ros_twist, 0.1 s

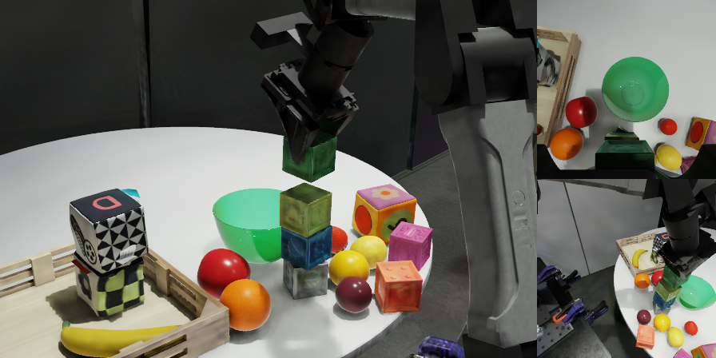R 361 -300 225, 51 -13 -85, -22 -98 2, 48. Camera -28 484 570, 46 -79 -41, -86 -50 0

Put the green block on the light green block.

twist: {linear: {x: -0.002, y: -0.002, z: -0.003}, angular: {x: 0.00, y: 0.00, z: 0.00}}
gripper: {position: 0.038}
